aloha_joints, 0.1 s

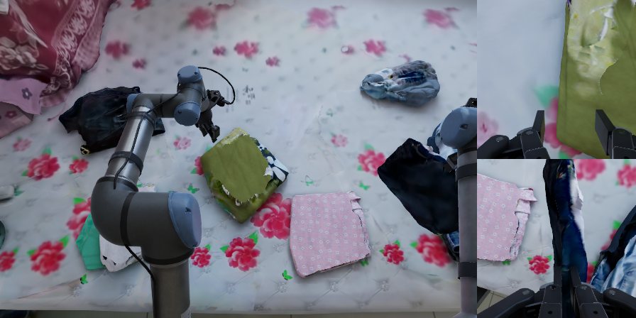R joints -98 -104 -68 -98 90 -36, 564 -522 382, 0 1 -100, 45 -89 0, 9. L joints -85 -138 -55 -84 82 40, 773 198 101, -11 -15 -98, -58 -80 18, 50. Camera 163 22 1062, 48 5 -88, 10 -100 0
[-1.489, -2.403, -0.968, -1.460, 1.436, 0.699, 0.57, -1.714, -1.814, -1.185, -1.713, 1.579, -0.622, 0.11]

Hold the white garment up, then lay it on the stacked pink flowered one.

[-1.481, -2.394, -0.979, -1.454, 1.436, 0.696, 0.57, -1.714, -1.814, -1.185, -1.713, 1.579, -0.622, 0.00]
